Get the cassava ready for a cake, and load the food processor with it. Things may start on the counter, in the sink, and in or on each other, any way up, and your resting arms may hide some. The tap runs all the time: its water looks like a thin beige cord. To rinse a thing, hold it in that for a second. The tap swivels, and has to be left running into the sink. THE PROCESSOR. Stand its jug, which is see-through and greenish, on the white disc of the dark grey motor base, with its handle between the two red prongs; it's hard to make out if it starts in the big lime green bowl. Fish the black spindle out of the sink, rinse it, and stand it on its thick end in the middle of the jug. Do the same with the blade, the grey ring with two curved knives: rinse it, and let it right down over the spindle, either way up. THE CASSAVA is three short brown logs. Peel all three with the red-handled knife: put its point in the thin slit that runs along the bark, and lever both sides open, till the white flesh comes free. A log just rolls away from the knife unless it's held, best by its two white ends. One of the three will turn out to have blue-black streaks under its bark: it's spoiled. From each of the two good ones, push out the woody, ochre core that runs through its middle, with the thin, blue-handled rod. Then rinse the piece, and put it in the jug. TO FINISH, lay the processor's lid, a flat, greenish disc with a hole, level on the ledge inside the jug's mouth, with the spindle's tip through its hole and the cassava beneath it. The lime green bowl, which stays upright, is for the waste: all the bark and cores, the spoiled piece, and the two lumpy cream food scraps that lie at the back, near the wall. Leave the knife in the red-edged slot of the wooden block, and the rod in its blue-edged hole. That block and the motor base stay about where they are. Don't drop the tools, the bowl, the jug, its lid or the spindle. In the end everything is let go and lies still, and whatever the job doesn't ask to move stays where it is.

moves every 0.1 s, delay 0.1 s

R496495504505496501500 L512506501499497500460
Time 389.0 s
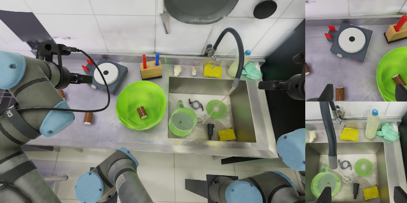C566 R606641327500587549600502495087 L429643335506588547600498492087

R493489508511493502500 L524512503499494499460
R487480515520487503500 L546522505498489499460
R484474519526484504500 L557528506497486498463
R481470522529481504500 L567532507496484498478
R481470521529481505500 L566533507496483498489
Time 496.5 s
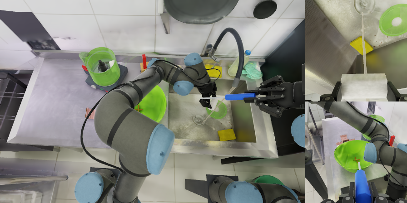C566 R574629310425561524531500595022 L582722343549581468552503585064

L436466519502493510490
L436466519502493510490
L436467520501493510490
R490503509499499497490 L436469521502493510490
R480505518498498494490 L435471520502493511490
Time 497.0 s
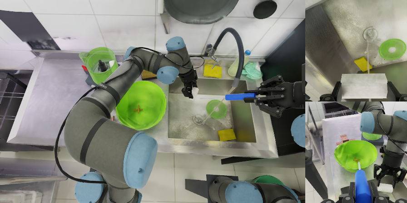C566 R574629310425562524531500595022 L550706352538589475540509591064

R463508535497496489490 L435473521503492512490
R454510545496495486490 L433474521502491512490
R446511552495495484490 L432477522502490513490
R447512551495495484490 L432478521502490514490
R449513552496495484490 L432481522503490515490
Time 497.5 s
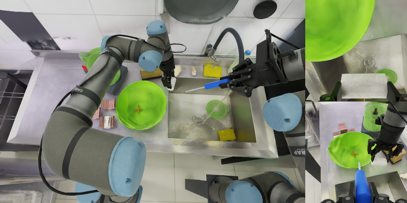C566 R555633327437576516525500597022 L519695361523595481525513596064

R450515553496495484490 L431481522503490515490
R455521554496495484490 L430482522503490515490
R458525554496495483490 L430482521503489515490
R464532556497495483490 L430482521503489515490
R466535557497495482490 L430482522503489515490
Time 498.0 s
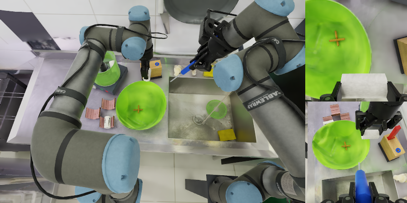C566 R534642351457590507517500599022 L488687370503599486506514599064

R469537557497495483490 L430482522502490515490
R468537557497495482490 L430483522502490515490
R469537557497495483490 L430485522502489515490
R469537557497495483490 L431487522503489515490
R471535556498496485490 L432494524502490515490
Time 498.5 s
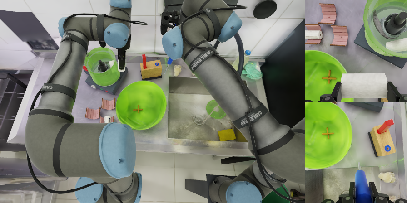C566 R518658376483599501509500600022 L456680379481598488487510599064

R472533554498497487490 L433501525502490514490
R476527551499498493490 L434510528502491513490
R478523549499499496490 L435516529502491513490
R484517539 L448517525502493511490
R488513531 L460514520501494509490
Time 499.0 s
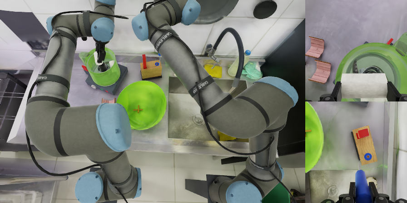C566 R506671399497600499506501600022 L426682390463592486471503596064

R495507515 L480507510501497504490
R498503507 L491503505
hold
hold
hold
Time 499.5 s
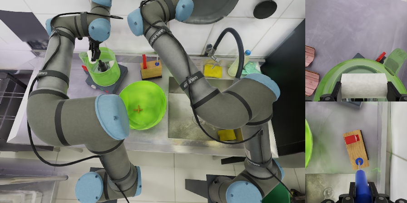C566 R504673405498600499506501600022 L418685394459590485467500594064

hold
R501506501500499501490 L499505498
R502510501500498501490 L498512498500500501490
R501512501 L497523496499500502490
R500508500 L496530496499500503490
R500508500 L497532496
R500507500 L497527498499500502490
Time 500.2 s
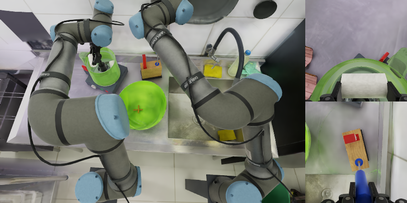C566 R504677405497600499504502600022 L417691393457589485467500594064

R500514500 L498522499
R500521500 L498521499
R500530499 L498518499500500502490
R500532500 L496517499
R499535500 L494515498499500504490
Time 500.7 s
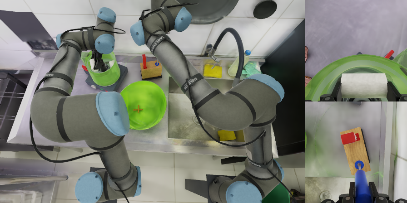C566 R504685405497600499504502600022 L416701392455588484467500594064

R499535500 L493515497498500504490
R500529499 L495509498498500503490
R500523499 L499505499
R499512500
R499505500
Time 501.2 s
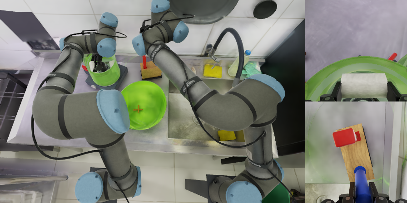C566 R504700405497600499504501600022 L414706391451586483467500594064

hold
hold
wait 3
R499500500500500501518 L500500500500500500514
R499500500500500501518
R500500500500500500518
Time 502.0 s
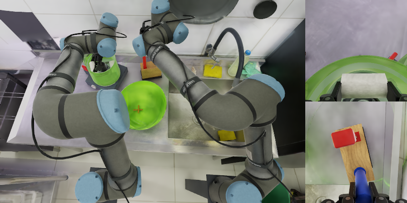C566 R504701405497600499504501600024 L414706391451586483467500594066

R501499500500500500512
R501488500 L506489502501500497490
R500476500 L511478504502500494490
R504466490501503500500 L515455505505500485490
R508465480501506500500 L514441505507500479500
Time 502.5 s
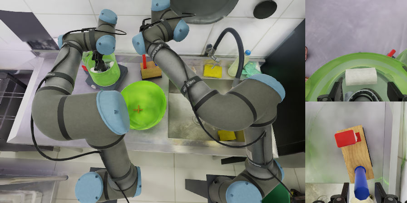C566 R504696405497600499504502600039 L417702392456588484467501594069

R511476471501508500500 L511440504507500478500
R511487471500508500500 L509451503506500482500
R507497482500505500500 L504474501503500490500
R503498493 L501487500502500496500
hold
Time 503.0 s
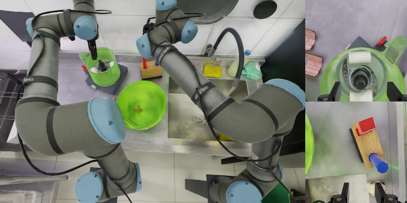C566 R509688395497600500514501599039 L421682394481598492467501595068

hold
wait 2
R505504498501507501532 L500501489500509500513
R511508495502514502532 L500502479499519499513
R522516490504527504532 L501505461498537498513
R528518487505535505519 L501505452498547497500
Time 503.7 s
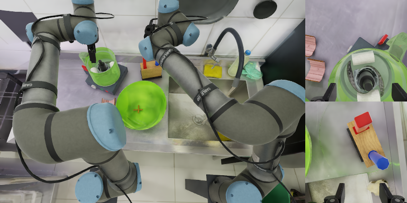C566 R511691394495600502525499597059 L421682389480598495482502598080

R532522487505540506506 L502507443498554496500
R532521489505540506500 L502506444498553496500
R530524494505539505500 L502508443498554497500
R528526497505539505500 L502508444498554497500
R524528505505538505500 L502510446499554497500
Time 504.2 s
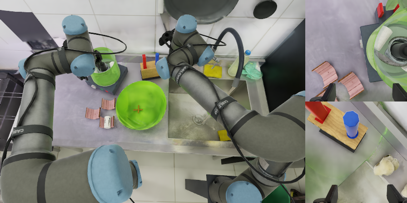C566 R524701390491599514576498565072 L423685364486599506561504579081

R523529510506538505500 L502512449499553496500
R519531517505537505500 L502517453501553496500
R518535520505537505500 L502520456502554496500
R516536524504536505500 L502525461505554495500
R516537525505536504500 L502528464505553494500
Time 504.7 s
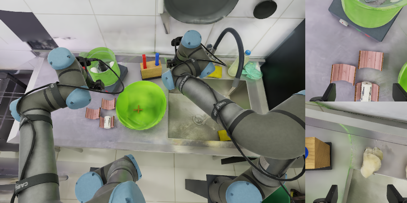C566 R533714397495596526599502511072 L425693342501599513600498506081

R513531521503529504500 L502533468507552493500
R510524517503523503500 L503536471508553493500
R506512508501511502500 L503541475509552492500
R502504504501505500500 L503543477509552491500
L503545478509552491500
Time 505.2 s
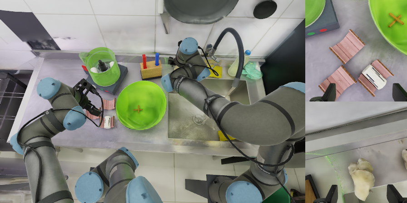C566 R537725405501595531597507475072 L426708328524596515571493430081

L503545478510553490500
L502537482508543492500
L501528485506533494500
L501514492503516497500
L500507496501507499500
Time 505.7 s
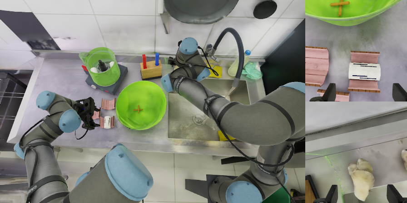C566 R537725405501595531597507475072 L427725320542591504510500401081

L500501500
hold
hold
hold
R500510499503497499500 L503507500
R500520499507494499500 L507514501
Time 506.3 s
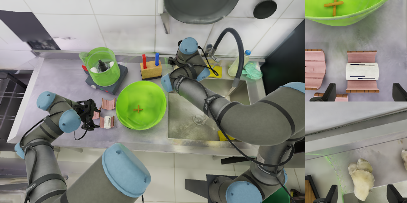C566 R537725405501595532597507475072 L427726320542591503507500400081

R500535498510491498500 L512526501
R501542499511491497500 L515532501
R501539503507494498500 L514531500
R501531507503497499500 L512524500
R501517506 L507512500
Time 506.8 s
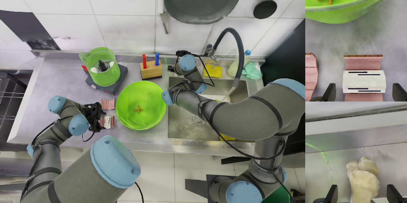C566 R537739405499590545599507487072 L432737320542591503507500400081

R500508503 L504505500
R501502500500500500460 L501500500500500499460
R500502500500500500460 L500500500500500499460
R500502500500500500460 L500500500500500500460
R501502500499500500460 L499500501500500500460
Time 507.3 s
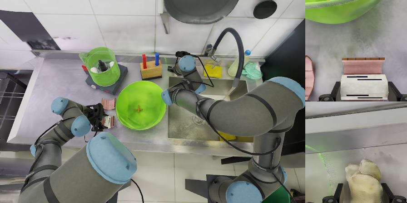C566 R537741407499589545599507487047 L434739320543590503507500400065

R501502500499500500460 L499500500500500500460
R501502499499500500465 L500500500500500500460
R501502499500500500465 L500500500500500500460
R501502499500500500465
hold
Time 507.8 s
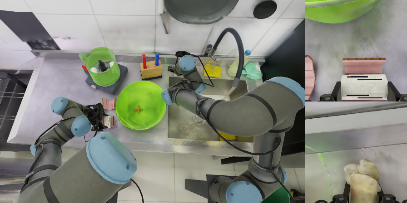C566 R537741407499590544599508487035 L434739320542590503507500400065

hold
hold
R501502499
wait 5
R501488495
R501475492
R493453482499499499490
R485440476499497499490
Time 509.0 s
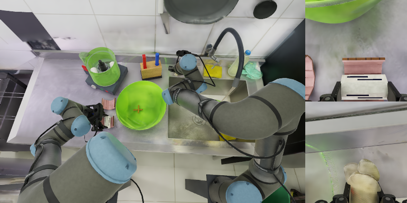C566 R538736405499590544599507488035 L434739320543590503507500400065

R475433468499495499490
R472436466498494499490
R467440464498493499490
R466443463497493499490
R463453458498492499490
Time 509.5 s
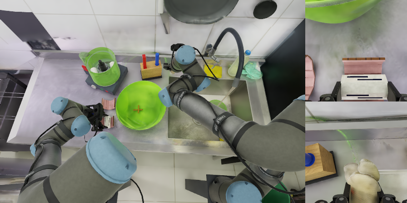C566 R528712392498591541600505494035 L434739320543590503507500400065

R461462453497491499490
R458476446497490499490
R457484443496490498490
R456494440496489498490
R456497441496489498490
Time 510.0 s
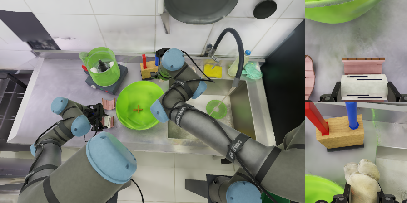C566 R509697367494594535599502510035 L434739320543590503507500400065

R461510447496490499490
R465520454496491499490
R475540466497493499490
R479551473498494499490
R486566482498495499490
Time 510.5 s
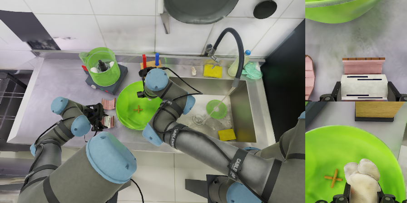C566 R494706345492595529597501524034 L434739320543590503507500400065

R487570485498496499490
R492560491499497500490
R494545493
R497528497
R498523498
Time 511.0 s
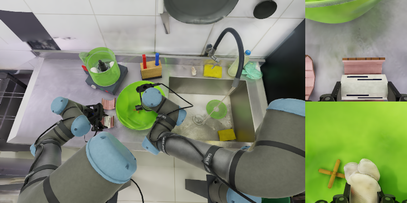C566 R490731340491596527596501529034 L434739320543590503507500400065

R500511500
R500505500
hold
hold
R500499500500500500525 L498486500
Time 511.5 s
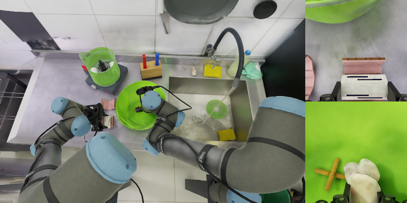C566 R490736340491596527596501529034 L434739320543590503507500400065

R500499500500500500525 L496473500
R500499500500500500525 L498448500500499502490
R499499500500500500520 L501436500500498504490
R501486501500500500506 L507426502500496506490
R503474503 L511430503499495506490
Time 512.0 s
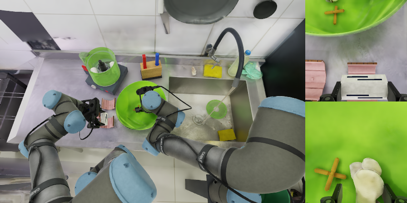C566 R490736340492596526596500529059 L433721320540591504509500400065

R507451506501501499500 L524441508499494507490
R509440508502502499500 L533452511499494508490
R514435513503504498500 L549471516499493510490
R519443516504505498500 L557482519498493510490
R528458524505506497500 L560503520498493510490
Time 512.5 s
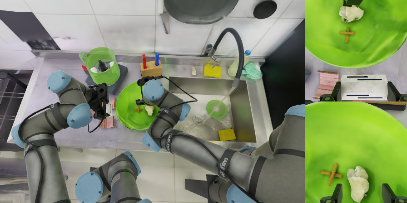C566 R494713343494596529597498526059 L447698325528596505519500402065

R534468529506507497500 L555514519498494509490
R543483538507509496500 L543535514499494507490
R549491543509511495500 L534547511499496505490
R554500546509511494500 L523563507499497504490
R554504546509511494500 L520570505499498504490
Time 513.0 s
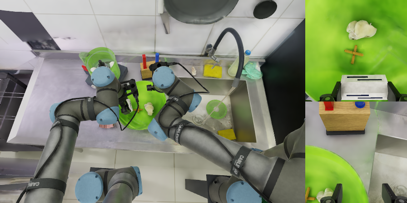C566 R511702359504592539599490512059 L468710334516599505528500404065

R554509545508510495500 L512560502499498502490
R553513544508509496500 L508545500
R553521541506508496500 L503527500
R552526540505507496500 L502523499
R551532538504506497500 L500512499
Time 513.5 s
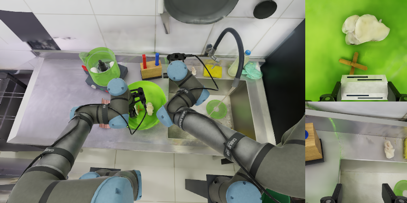C566 R535708380517586549599483496059 L472732335514599504530500404065

R550534537504504498500 L500506498
R550536536503504498500
R550536537503504497500
R541530531502504498500
R532523524502503498500
